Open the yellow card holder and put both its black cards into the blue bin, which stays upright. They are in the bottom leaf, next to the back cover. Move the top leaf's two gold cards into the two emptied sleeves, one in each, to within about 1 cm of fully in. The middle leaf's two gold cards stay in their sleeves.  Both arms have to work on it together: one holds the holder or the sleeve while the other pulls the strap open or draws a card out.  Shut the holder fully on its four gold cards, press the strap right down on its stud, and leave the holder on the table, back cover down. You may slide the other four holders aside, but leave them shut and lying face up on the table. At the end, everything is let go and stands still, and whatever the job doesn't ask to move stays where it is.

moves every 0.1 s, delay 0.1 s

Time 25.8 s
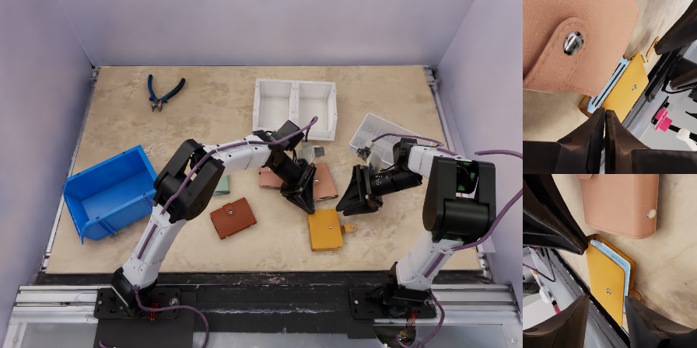C561 R551730348420559499559580502033 L536735350570562464555421472000

R505507495497499494500
R504504497498499496500
R503502497498500497500
R501500498
hold
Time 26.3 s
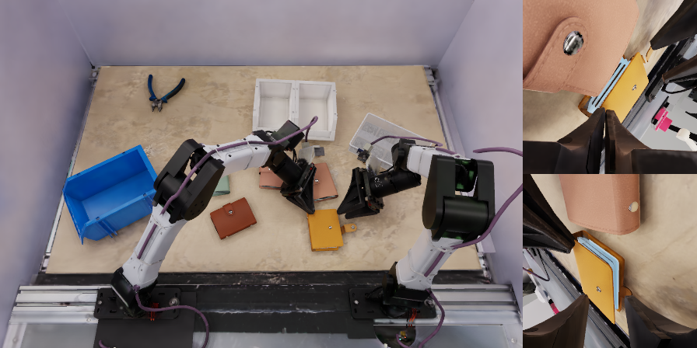C561 R552733347423564497564577500033 L536735350570562464555421472000

hold
R499498500
R499498501
R499498501
R500498501
hold
R500498501
hold
R500499502
R500499502
R500499502
hold
R495502501501497502500
R491504500502495503500
R490505500502495504500
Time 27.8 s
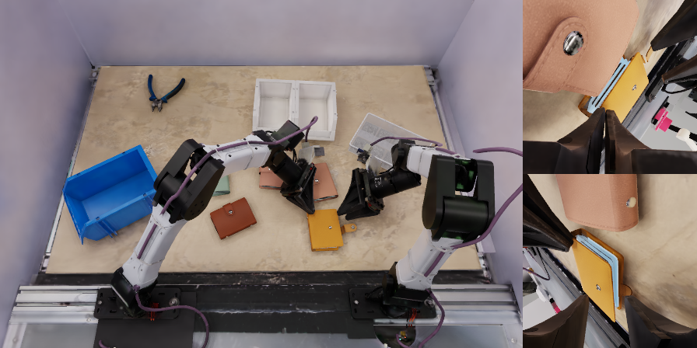C561 R552733346423564496564577499033 L536735350570562464555421472000

R489505501502495504500
R489506502502496504500
R489506503502497503500
R488505503502497503500
R489504502
